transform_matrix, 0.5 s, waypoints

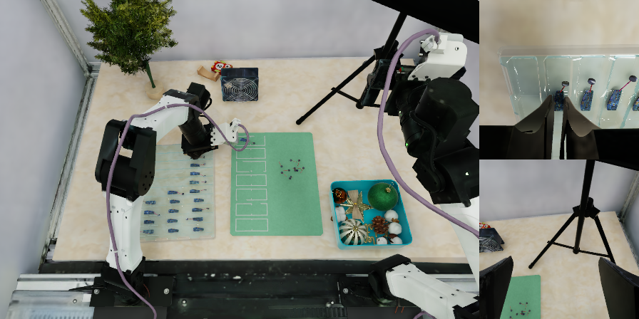R 315 -265 424, 99 -7 -11, -8 -100 -4, 86. L 388 166 17, -1 -23 -97, -100 -5 2, 11. Camera -155 16 959, 49 2 -87, 0 -100 -2
right matrix: 0.108 -0.076 0.991 0.315 -0.052 -0.996 -0.071 -0.265 0.993 -0.044 -0.112 0.424; gripper: 0.086
left matrix: 0.057 -0.998 -0.011 0.388 -0.971 -0.053 -0.233 0.166 0.232 0.024 -0.972 0.017; gripper: 0.011

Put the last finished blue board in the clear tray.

right matrix: 0.107 -0.077 0.991 0.315 -0.053 -0.996 -0.071 -0.265 0.993 -0.045 -0.111 0.424
left matrix: 0.016 -1.000 0.010 0.396 -0.962 -0.018 -0.272 0.151 0.272 -0.005 -0.962 0.058; gripper: 0.012
